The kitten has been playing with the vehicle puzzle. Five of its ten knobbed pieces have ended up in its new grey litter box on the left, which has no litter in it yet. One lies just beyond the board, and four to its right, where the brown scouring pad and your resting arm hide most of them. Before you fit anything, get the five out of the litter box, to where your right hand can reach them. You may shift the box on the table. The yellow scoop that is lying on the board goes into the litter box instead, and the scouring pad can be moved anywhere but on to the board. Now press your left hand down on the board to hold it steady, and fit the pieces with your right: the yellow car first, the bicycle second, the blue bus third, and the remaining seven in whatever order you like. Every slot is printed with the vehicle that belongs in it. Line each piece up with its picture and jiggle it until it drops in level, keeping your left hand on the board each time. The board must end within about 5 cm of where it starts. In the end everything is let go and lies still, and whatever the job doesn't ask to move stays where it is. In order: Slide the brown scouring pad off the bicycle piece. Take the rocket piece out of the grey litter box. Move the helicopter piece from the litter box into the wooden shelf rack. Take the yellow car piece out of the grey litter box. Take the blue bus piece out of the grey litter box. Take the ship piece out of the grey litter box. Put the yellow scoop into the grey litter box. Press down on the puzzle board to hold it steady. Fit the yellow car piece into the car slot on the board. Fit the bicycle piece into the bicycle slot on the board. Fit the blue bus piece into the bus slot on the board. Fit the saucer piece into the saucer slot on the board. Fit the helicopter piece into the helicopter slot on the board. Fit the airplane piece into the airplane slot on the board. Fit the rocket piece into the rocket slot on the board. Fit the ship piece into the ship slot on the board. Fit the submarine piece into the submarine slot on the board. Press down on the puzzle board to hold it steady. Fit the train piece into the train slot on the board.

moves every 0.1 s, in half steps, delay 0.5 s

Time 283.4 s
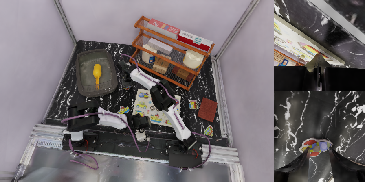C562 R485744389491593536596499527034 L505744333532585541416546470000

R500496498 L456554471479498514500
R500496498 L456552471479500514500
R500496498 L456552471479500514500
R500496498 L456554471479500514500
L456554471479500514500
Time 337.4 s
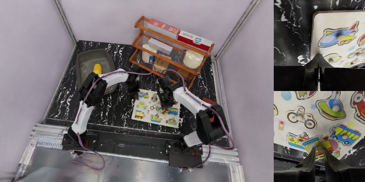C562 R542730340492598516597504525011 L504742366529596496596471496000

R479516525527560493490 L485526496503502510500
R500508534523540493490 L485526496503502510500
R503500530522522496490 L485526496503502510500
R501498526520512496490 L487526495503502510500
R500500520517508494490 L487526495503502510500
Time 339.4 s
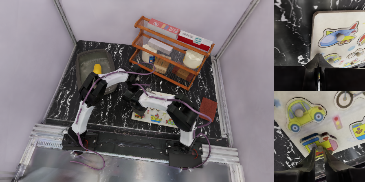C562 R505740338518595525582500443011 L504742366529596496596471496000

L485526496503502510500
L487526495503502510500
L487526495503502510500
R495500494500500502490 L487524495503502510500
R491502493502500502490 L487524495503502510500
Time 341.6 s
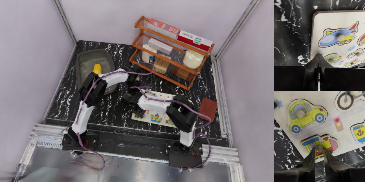C562 R505741338520593531582501443011 L504742366529596496596471496000

R500498500500500500525 L487524495503502510500
R500498500500500500525 L487524495503502510500
R500498500500500500522 L487526495503502510500
L485526496503502510500
L485524496503502510500
L485526496503502510500
L487526495503502510500
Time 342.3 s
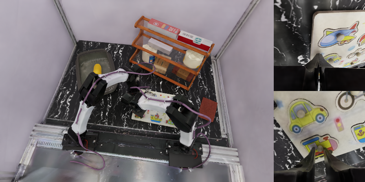C562 R505741338520593531582502443023 L504742366529596496596471496000

L487526495503502510500
L487524495503502510500
L485526496503502510500
L485526496503502510500
L487526495503502510500
L487526495503502510500
L487526495503502510500
L485526496503502510500
R500486500 L485514496503502510500
R500474500 L485504496503502510500
R511444505502498502500 L481472494505502508500
R515416512502496502500 L477440494507502505500
R539390528504488504500 L465394492512502501514
R564378537506480501500 L455350489516502496505
R602392549508470497500 L436320489528502481507
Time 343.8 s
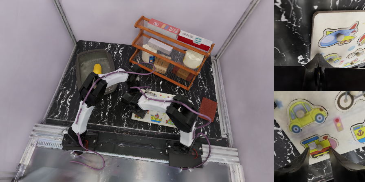C562 R505741338520593531582501443035 L504742366529596496596471496000

R623404553509460493500 L420320485537504472500
R635426557513450489507 L395346475548504462514
R643446555512442485507 L393364478559506451511
R639454559514436484508 L391378482572506440519
R628452566517432488500 L396376491581508433512
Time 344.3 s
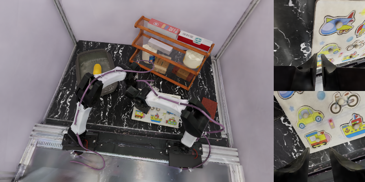C562 R508726340516592535584506446035 L502735366528596497596472496009

R619450571521428490506 L401372497589508430520
R613448576523426489500 L405366496591510432513
R596452572523428489505 L419374493586514440517
R580454572523430491500 L430384488579516447509
R548456567524438495500 L458408485564520461509
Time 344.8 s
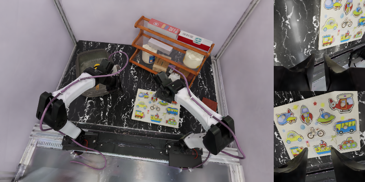C562 R540707351512587547593507464043 L477707359550583526587451490023

R527454565526448497500 L478430480551522472500
R502466556522460500500 L500448482536522484500
R489478547516470502500 L510462485527518493500
R487484542515480504500 L511474489518514496500
R490484541513486505500 L507482491514508498500
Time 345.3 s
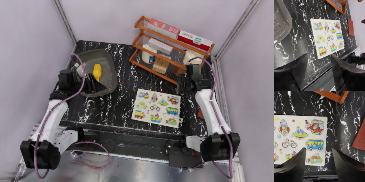C562 R567700358505584555599501489049 L453689358569540560566432469047

R490482541513488505500 L507486493512506499500
R492484541513490507500 L506488495510504501500
R492484537513492505500 L504488496508504501500
R495488525511494505500 L502492498506504501500
R496490515506496503500 L502496500
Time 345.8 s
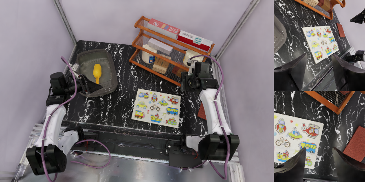C562 R570697360498581558600499504049 L451683357576525560557431456050

R497494506
hold
hold
R502504496
R502504496
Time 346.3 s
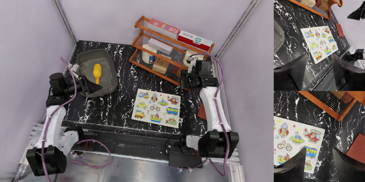C562 R569696364493578562600501509049 L452682356578522559555432451050

R502504496
R502504496 L500496500
R502504496 L500496500
R502504496
R502504496
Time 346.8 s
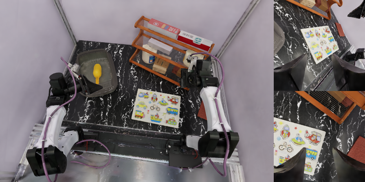C562 R569695365492577563599502510049 L452682356578521559556434450050

R502504496
R502504496
R502504496
R502504498
hold
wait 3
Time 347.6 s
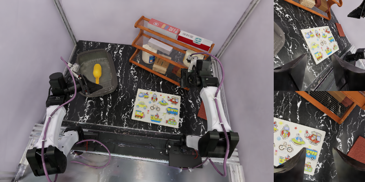C562 R569695365492577563599502510049 L452681356578521559556434450050

hold
hold
hold
hold
hold
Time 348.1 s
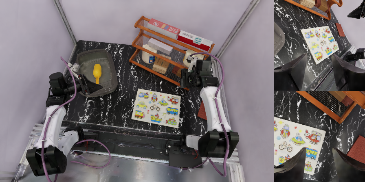C562 R569695365492578563599502510049 L452681356578521559556434450050

hold
hold
hold
hold
hold
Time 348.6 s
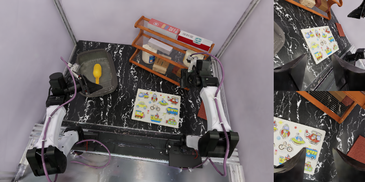C562 R569695365492578563599502510049 L452681356578521559556434450050

done
